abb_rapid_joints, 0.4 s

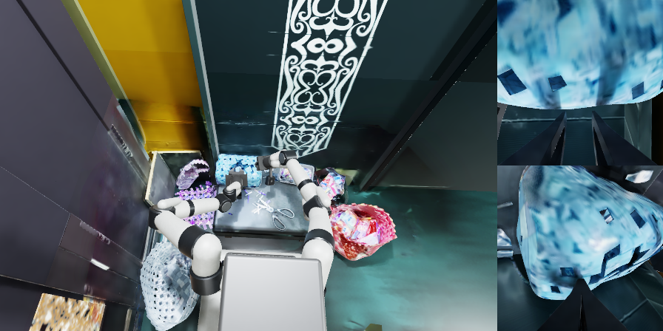R joints -47 6 -38 -53 -119 -53 9, 576 28 113, 26 58 -77, -41 79 45, 0. L joints -53 43 -87 -100 -103 21 -53, 533 122 127, 89 8 -44, -10 100 -1, 25. Camera -149 21 1340, 51 3 -86, 6 -100 0
T_ROB_R: MoveAbsJ [-47.3,6.3,-38.4,-53.2,-118.6,-52.7,9.2], vmax, fine, tool0;
T_ROB_R: g_MoveTo 0.0;
T_ROB_L: MoveAbsJ [-52.8,42.7,-86.8,-99.6,-102.8,20.6,-53.3], vmax, fine, tool0;
T_ROB_L: g_MoveTo 25.3;

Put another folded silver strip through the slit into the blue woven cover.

T_ROB_L: MoveAbsJ [-62.1,49.5,-84.7,-109.8,-76.4,-3.1,-52.1], vmax, fine, tool0;
T_ROB_L: g_MoveTo 25.9;
